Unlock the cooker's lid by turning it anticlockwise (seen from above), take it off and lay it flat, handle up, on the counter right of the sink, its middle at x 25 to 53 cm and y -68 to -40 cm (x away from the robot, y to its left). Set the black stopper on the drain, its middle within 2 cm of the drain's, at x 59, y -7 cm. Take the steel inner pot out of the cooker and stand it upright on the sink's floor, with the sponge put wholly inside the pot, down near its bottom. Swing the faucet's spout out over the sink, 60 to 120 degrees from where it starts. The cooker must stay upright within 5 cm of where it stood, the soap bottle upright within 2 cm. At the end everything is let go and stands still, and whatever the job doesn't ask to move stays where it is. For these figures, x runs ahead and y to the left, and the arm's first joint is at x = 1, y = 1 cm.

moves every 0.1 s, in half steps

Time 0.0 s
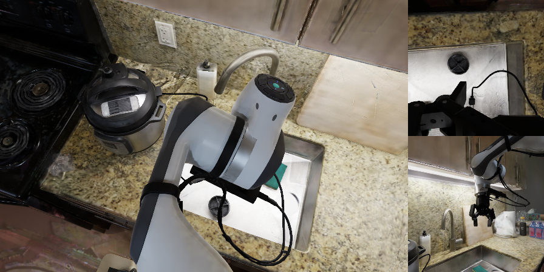C564 R506675305475596489410481540085e483590201

R482494513502506496500
R465490527504512493500
R432478552508522484500
R401468572513530480500
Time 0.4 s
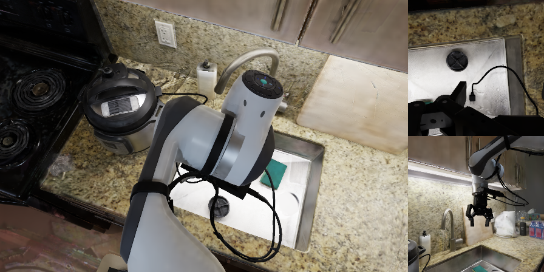C564 R502675309478597492412484545085e482590201

R380458586516538474494
R373452591518542474494
R376452595518544474493
R381456598517544475500
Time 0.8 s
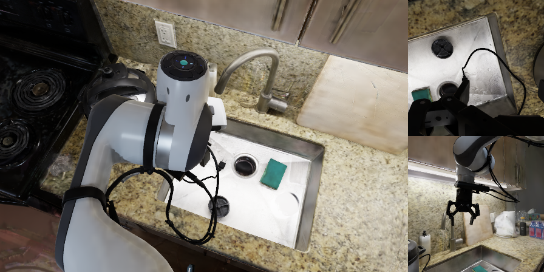C564 R483669322491600503421491560077e478590201

R388462602517544473500
R393466609515544472500
R397474620513544471495
R397476627514544473495
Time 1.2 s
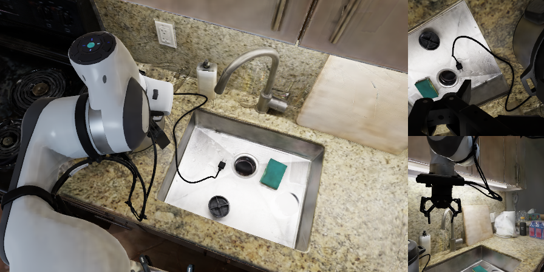C564 R465665335508599512434496575073e476590209

R400480635514546473494
R402484640515546476500
R402488643514546478500
R402490643511546479500
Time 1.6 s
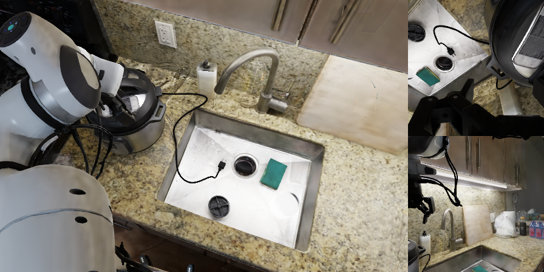C564 R450663352527594519451497587069e477591229

R403492646510546481495
R400498648509548482495
R427506613505536491500
R455510578499526497500
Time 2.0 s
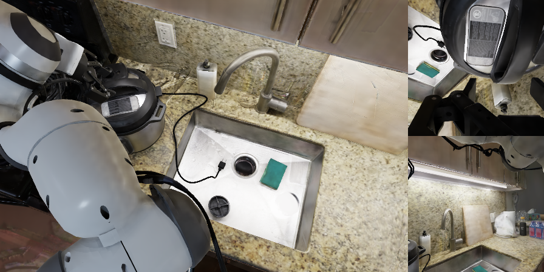C564 R437662369540589520466495594064e478600255

R484504544497516501500
R501492523497510501500
R503484511498506499500
R501484503
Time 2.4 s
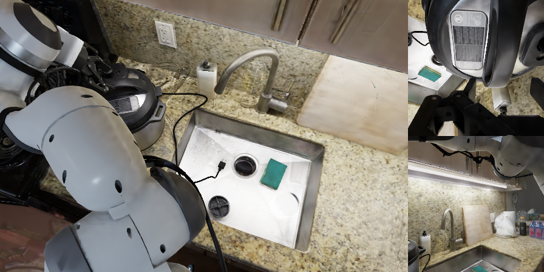C564 R436663373540590517471495596064e476605263

R499492502
hold
R501506503
R503506504
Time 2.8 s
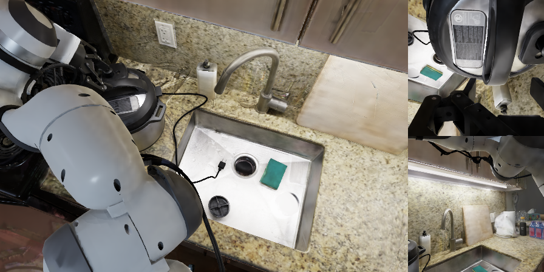C564 R436662373541590516472496596064e475605264

R504502502
hold
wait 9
R505516503498502499500
R510532507496504500500
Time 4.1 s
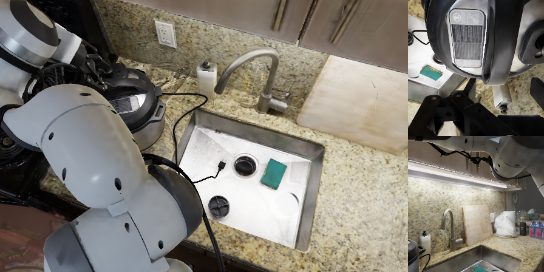C564 R436662373541590516472496596064e475606264

R513552509496506500500
R512566511494508499500
R507574508494508499500
R501576507494508499500
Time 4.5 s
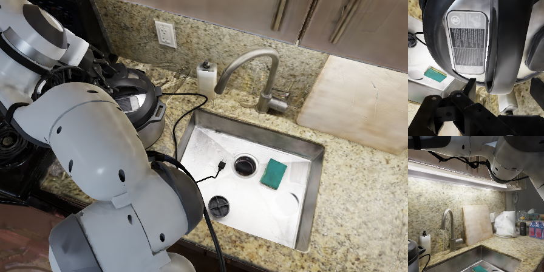C564 R438669374542590512475499597064e476608267

R497556505496506500500
R495536504
R497518505502502501460
R497510505502502501460
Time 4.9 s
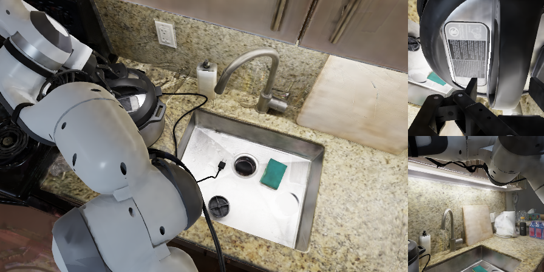C564 R438674374543590509477501597056e475609268

R497508505502500501460
R497508505502500501460
R499508506502500501460
R499508506502500501467
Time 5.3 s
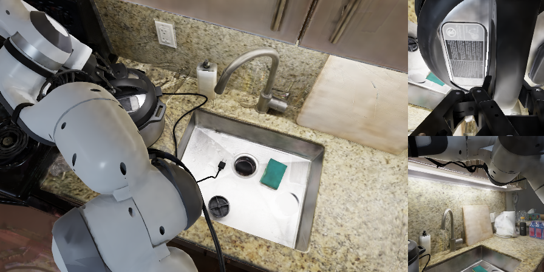C564 R438674374543590510477501597028e475609268

R499508502500500500472
R499508502500500500472
R499508502500500500472
R499508502
R499508502
R499508502
R499508502
R499508502
R499508502
R499508502
R499508502
R499508502
R499508502
R499508502
R499508502
R499504502500490500490
R499500502500480500490
R499500502500470500490
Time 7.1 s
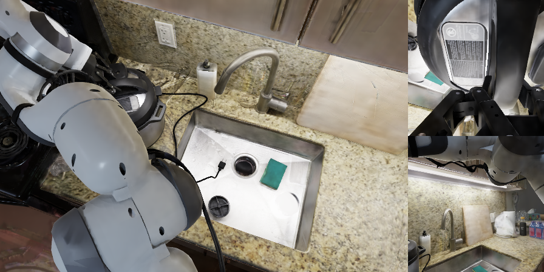C564 R438674375543590511474501597028e475609268

R499500502500460500490
R499500502502454501490
R499500502501450503490
R497500501501452503490
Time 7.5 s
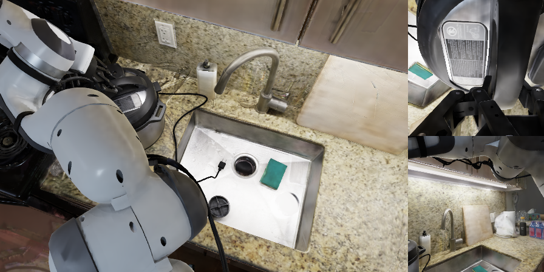C564 R438674375541590518458501591028e477605264

R497500501501456503490
R498500499499462502490
R498500499499466502490
R496500498499468502490
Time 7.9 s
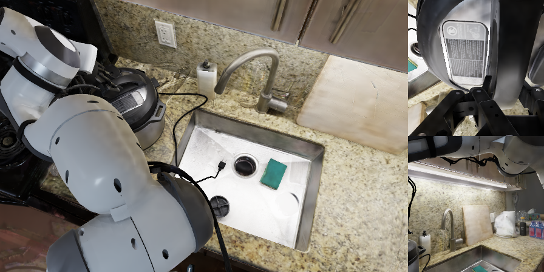C564 R438674375538589524445501583028e479602260

R496498498498470504490
R496498498498470504490
R496498498498470504490
R496498498498468504490
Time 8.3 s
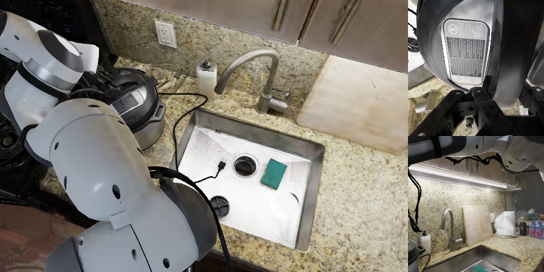C564 R438674376535589528438500578028e480601257

R496498498498466504490
R500500500500500500490
R500500500500500500490
hold
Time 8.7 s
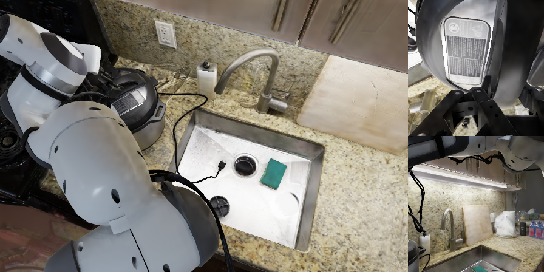C564 R438674376534589529436499576029e480600256

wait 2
R500486500
R500474500
R500452500
R500432500
R500412500
R499398502
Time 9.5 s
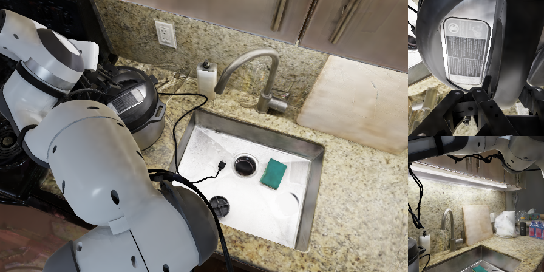C564 R438671376535589529436500577029e480600256

R500410500
R499430497
R499448497
R498458495
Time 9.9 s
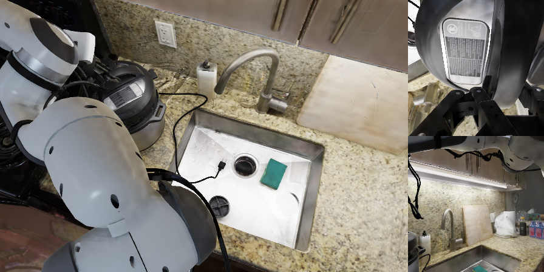C564 R438666376535589529437499577028e480600256

R497460494
R497460494
R498462495
R500470496
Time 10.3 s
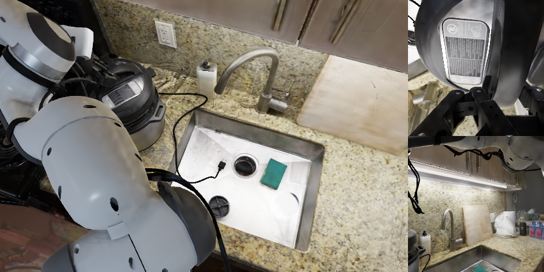C564 R438662376534590529436500577028e479600256

R500482496
R502496496
R501504498
R502508501
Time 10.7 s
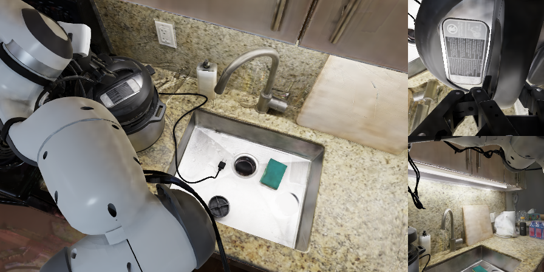C564 R437660376534589529435500576028e479599255

R502508501
R502508501
R515508488
R529506475
R557502451
R581494432
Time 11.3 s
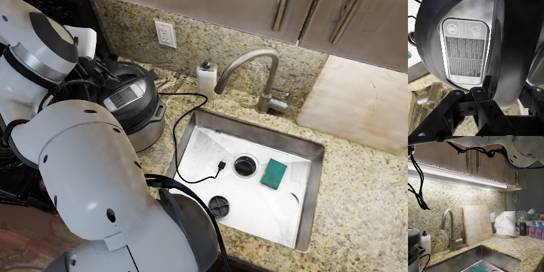C564 R441662372533591526436501577028e480597251

R604488410
R623486391506500497490
R636486379507500495490
R643488374510500494490
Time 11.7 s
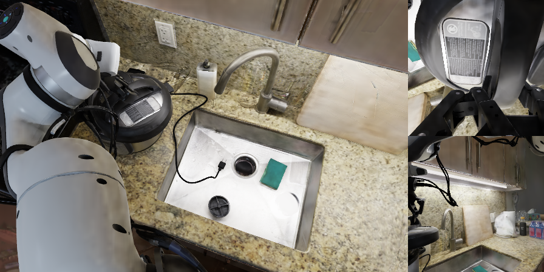C564 R455661359532592525435502576028e479591232

R648492377510500494490
R648496381512502495490
R649504388511502497490
R650512396510500498490
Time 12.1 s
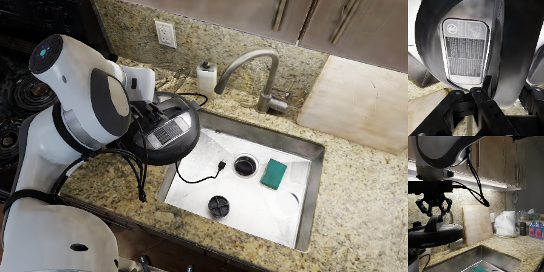C564 R476661343534591525436503576028e474590209

R647520405510500498490
R645526413509498500490
R642534423509498500490
R642540432509498500490
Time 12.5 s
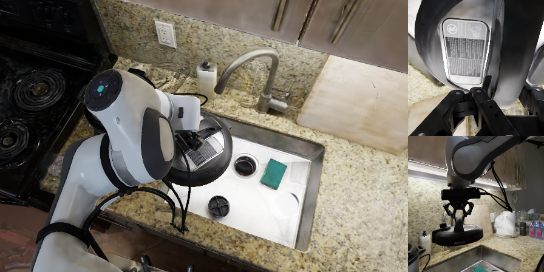C564 R498666331534591525436503577028e473592196

R642546441509498500490
R643548446509498500490
R646548450508498497490
R648546451509498496490
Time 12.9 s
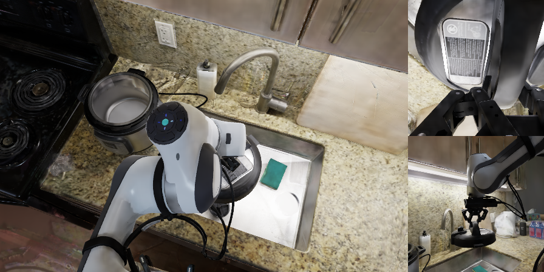C564 R518675322532591525436501577028e473594191

R649544452507498495490
R649544454507498495490
R649542454507498495490
R647544457507498495490
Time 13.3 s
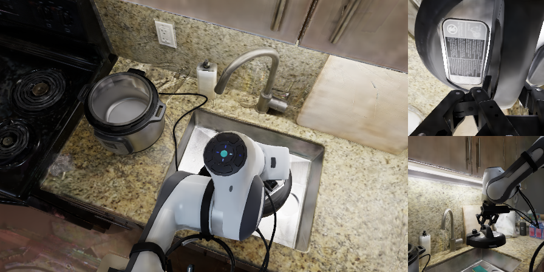C564 R540682314532591526436500577028e475593191

R648544458505498494490
R648546460505498496490
R649544461503498495490
R651544462503498495490
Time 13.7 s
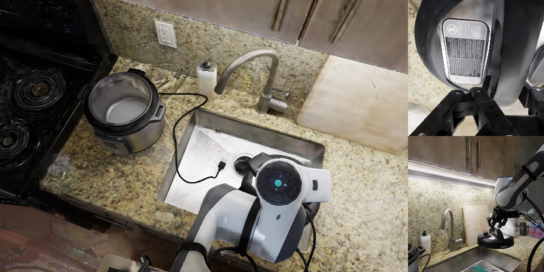C564 R561690305532591527436500577028e479591197

R655540464503498495490
R658538466503498495490
R663534466503500495490
R663532468
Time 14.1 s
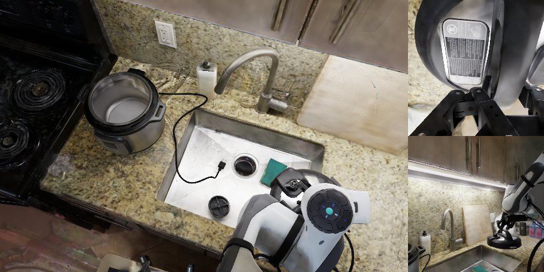C564 R582697296532591527436500577028e488589204

R663532470
R662530472
R663530473501498494490
R666528472499498493490
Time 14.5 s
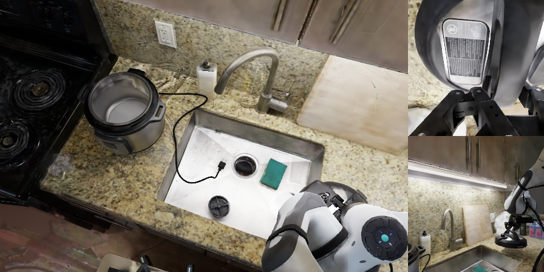C564 R603703288530591529436497577028e499590215

R670528469498500490490
R673528467498500490490
R653542472496500491490
R633556475495500493490
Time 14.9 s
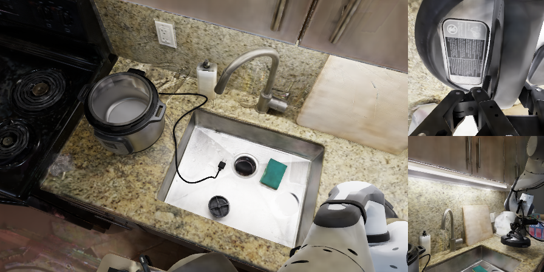C564 R624708282532590530436497576028e508593231

R600568485494500495490
R574576492495500497490
R549560496
R536542501
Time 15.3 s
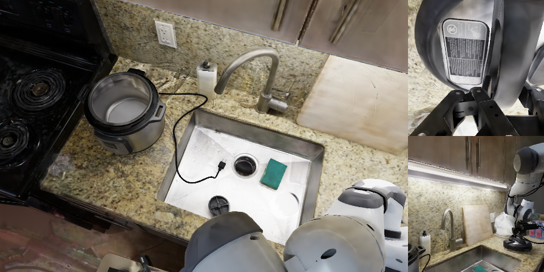C564 R632719280532591528435500576028e516599243

R527522501
R522510500
R518504496502504496528
R515504492502504496528
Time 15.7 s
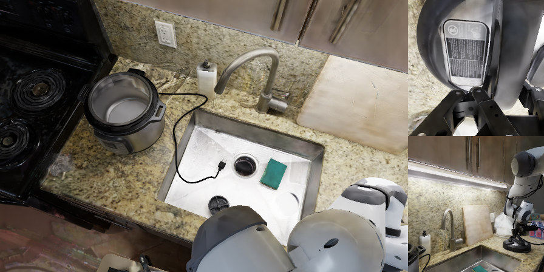C564 R633721281532590529434500575032e518601245

R515502492501504498528
R510508489499504497520
R503516486498504499512
R498520483
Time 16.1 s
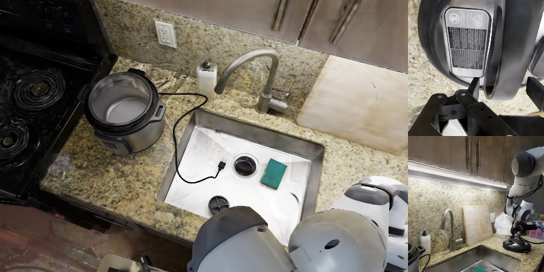C564 R635719282534589530435499576056e519601245

R498520483
R498518486
R498512490
R498508495
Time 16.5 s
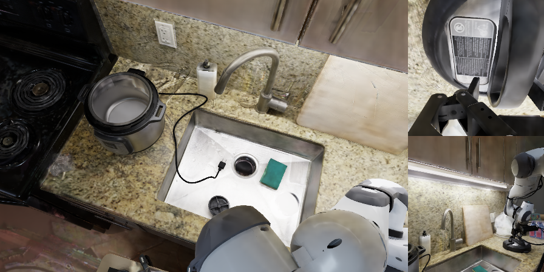C564 R635721280534590528436500577056e520601245

hold
hold
hold
hold
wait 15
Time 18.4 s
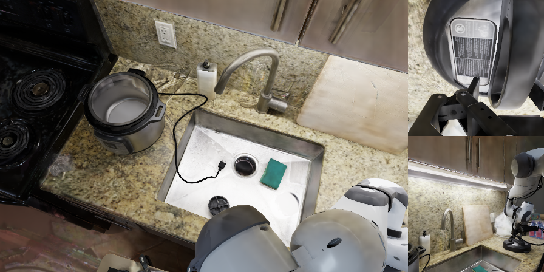C564 R635721280534590528436501577056e519601245

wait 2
R490478493
R482456486
R448434486495498504500
R414420491494496508500
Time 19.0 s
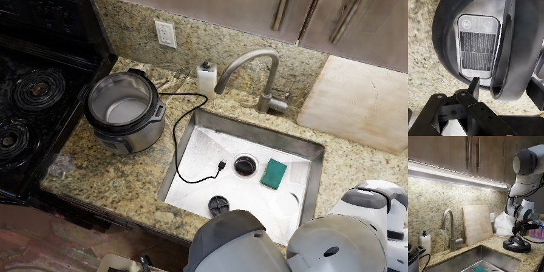C564 R634716278535590526435503576056e516599242

R370440515493496514500
R339466535492494520500
R322494547488494523500
R321508548486492522500
